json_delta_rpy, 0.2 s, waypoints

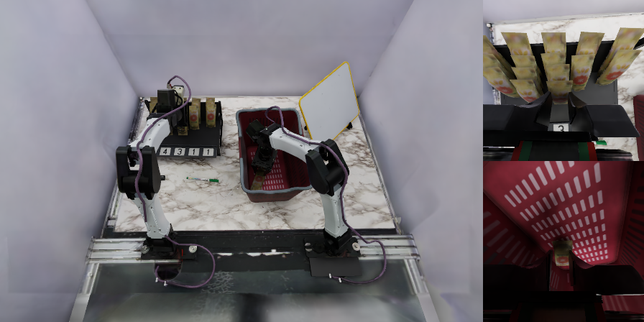R 315 -53 34, 10 -1 -99, -37 -93 -3, 33. L 517 286 135, 76 -6 -65, -7 -100 1, 31. Camera -170 39 957, 50 -1 -87, -1 -100 0

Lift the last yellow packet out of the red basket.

{"right": {"position": {"x": -6.7, "y": -2.5, "z": -15.0}, "rotation": {"roll": -0.5, "pitch": 2.3, "yaw": 0.1}, "grip": 0.27}, "left": {"position": {"x": 6.1, "y": 0.0, "z": -4.1}, "rotation": {"roll": 0.0, "pitch": 0.1, "yaw": -0.5}, "grip": 0.59}}
